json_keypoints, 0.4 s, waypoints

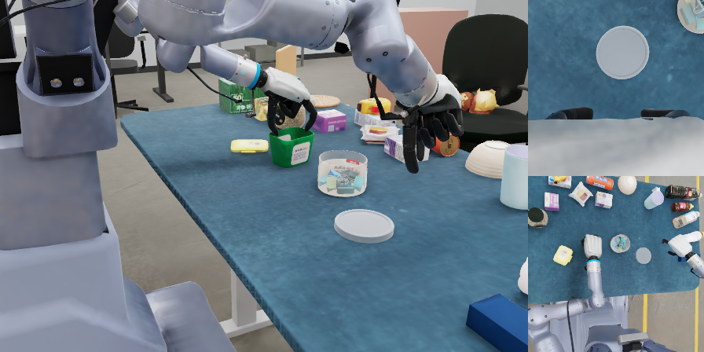R 475 -284 140, -13 16 -98, 74 68 1, 52, tips -21 91 124, -37 133 142, -32 79 89, -45 82 71, -59 81 57. L 453 125 78, 8 -3 -100, 98 -16 8, 62, tips -2 87 129, 14 139 146, 18 81 91, 33 83 75, 50 82 65. Camera -15 -868 413, 35 86 -38, 93 -38 0
{"right": {"points": [491.4, -303.6, 257.2, 449.0, -308.5, 139.5, 501.6, -260.1, 140.3], "thumb": [-21.0, 90.5, 123.5], "index": [-36.8, 133.4, 142.3], "middle": [-32.4, 79.4, 89.4], "ring": [-45.0, 81.7, 71.1], "little": [-59.5, 81.1, 56.9]}, "left": {"points": [443.9, 127.9, 197.3, 493.5, 117.8, 81.0, 412.9, 131.2, 74.4], "thumb": [-2.2, 86.9, 129.1], "index": [13.5, 139.1, 146.1], "middle": [17.7, 80.8, 90.8], "ring": [32.7, 82.9, 75.1], "little": [49.6, 81.6, 65.0]}}

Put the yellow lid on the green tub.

{"right": {"points": [490.0, -302.6, 257.2, 447.1, -310.2, 139.0, 503.1, -258.0, 140.1], "thumb": [-20.7, 91.4, 122.5], "index": [-36.8, 132.9, 142.3]}, "left": {"points": [399.8, 184.9, 200.1, 473.6, 160.7, 98.4, 390.3, 175.9, 72.8], "thumb": [-2.2, 87.4, 128.6], "middle": [17.7, 80.8, 90.7]}}
